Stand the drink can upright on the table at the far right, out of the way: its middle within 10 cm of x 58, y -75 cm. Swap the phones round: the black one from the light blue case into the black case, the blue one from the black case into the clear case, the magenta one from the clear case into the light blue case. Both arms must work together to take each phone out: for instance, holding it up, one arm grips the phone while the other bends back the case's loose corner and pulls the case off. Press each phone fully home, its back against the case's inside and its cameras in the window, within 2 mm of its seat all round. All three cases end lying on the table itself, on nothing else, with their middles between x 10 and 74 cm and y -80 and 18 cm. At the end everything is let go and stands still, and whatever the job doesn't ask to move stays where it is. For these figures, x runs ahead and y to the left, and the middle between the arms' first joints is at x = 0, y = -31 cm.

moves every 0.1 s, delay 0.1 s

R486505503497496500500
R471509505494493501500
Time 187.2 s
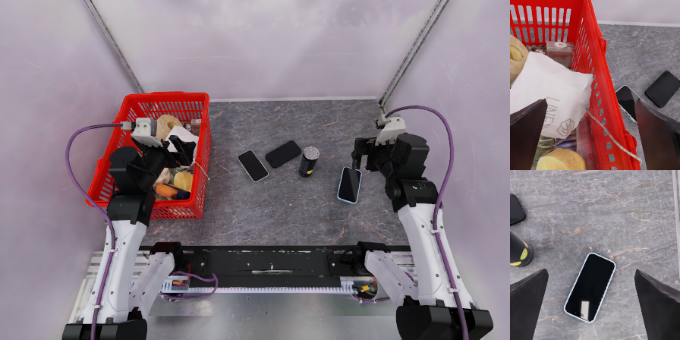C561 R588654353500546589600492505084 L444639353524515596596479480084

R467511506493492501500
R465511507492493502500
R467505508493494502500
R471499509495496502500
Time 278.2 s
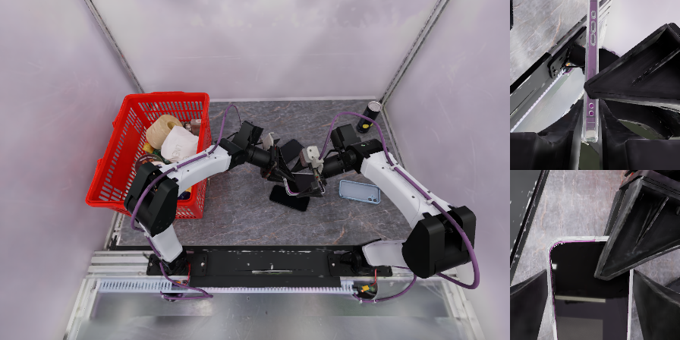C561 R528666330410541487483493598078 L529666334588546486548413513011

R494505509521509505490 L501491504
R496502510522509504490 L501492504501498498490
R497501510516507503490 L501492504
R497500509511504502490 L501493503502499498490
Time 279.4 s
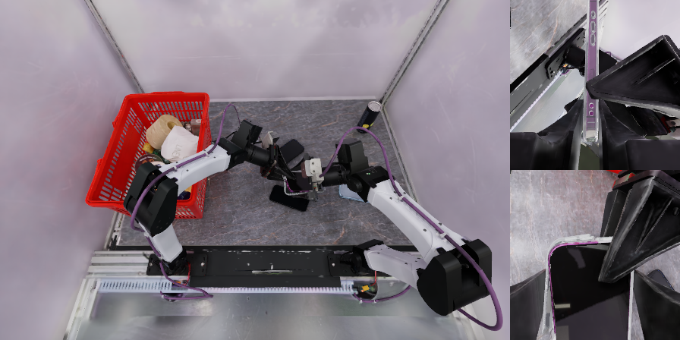C561 R527667331407537505494472596079 L529665335589545487546412514011

R499501504503501500490 L502496499
R499501504503501500490 L502496499
R500501504503501500490 L502496499
R500501504503501500490 L502496499
R500501503503501500490 L502496499
R500501503503501500490 L502496499
R500501503503501500490 L502496499
R500501503503501500490 L502496499
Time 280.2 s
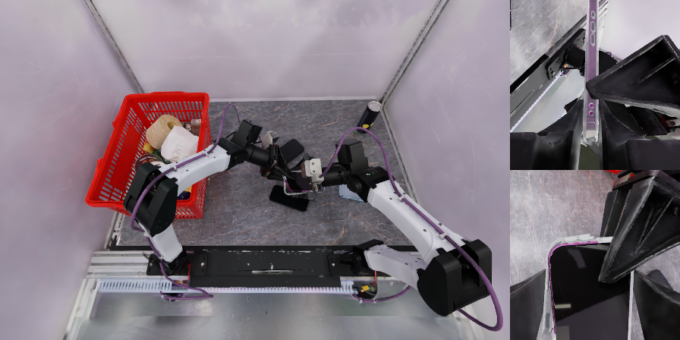C561 R527667331407537505494472596079 L529665335589545488546412514011

R500501503503501499490 L501496499
R500501503 L501497499
R500501503 L501497499
R500501503 L501497499
R500502503 L501497500
R500502503 L500497500500499499538
R500502503 L499497501500499499538
R500502502 L489499501501498499533
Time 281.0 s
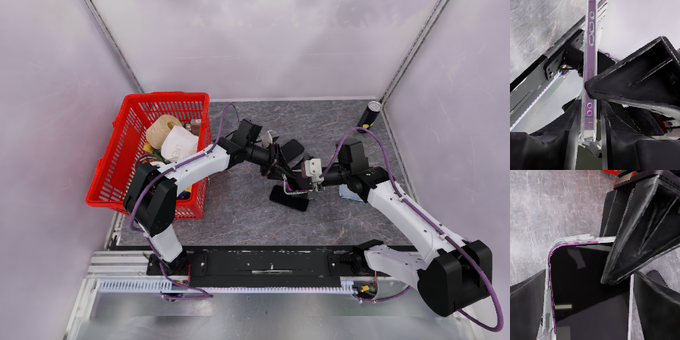C561 R527666332407537507495470595079 L529662336589544489545412515030

R499502498 L478511500502498502500
R500503497 L468513499501497503500
R502506496497499500490 L460511499502495502500
R504507497496500499490 L455509500502493502500
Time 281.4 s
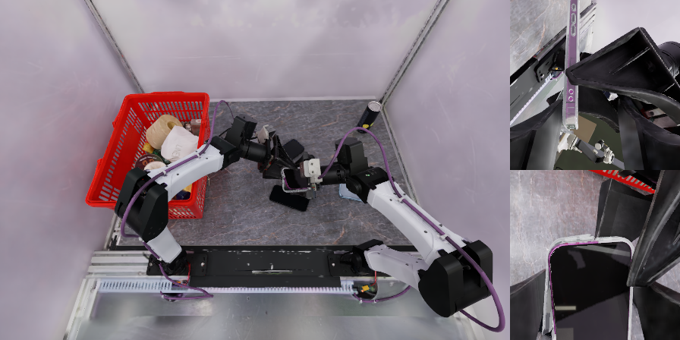C561 R525665333407536508495465594079 L526657337591541495541410514049

R504508497496501499490 L455510500502493502500
R504507497496507498490 L467516490506492502476
R502500501499513498490 L479530480507491504476
R500490507504519498490 L489546472507489507483
